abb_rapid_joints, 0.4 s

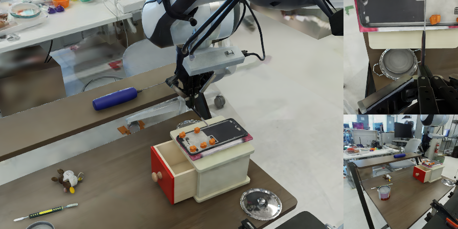R joints -17 43 1 -89 -2 134 -10, 680 -189 167, 1 0 -100, 7 100 0, 2. Camera 23 259 732, 68 -41 -60, -51 -86 0
MoveAbsJ [-16.8,43.4,1.4,-89.1,-1.8,133.9,-9.6], vmax, fine, tool0;
g_MoveTo 2.5;

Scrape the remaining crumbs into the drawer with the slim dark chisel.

MoveAbsJ [-17.1,44.1,1.7,-88.2,-1.9,133.7,-9.8], vmax, fine, tool0;
g_MoveTo 0.0;
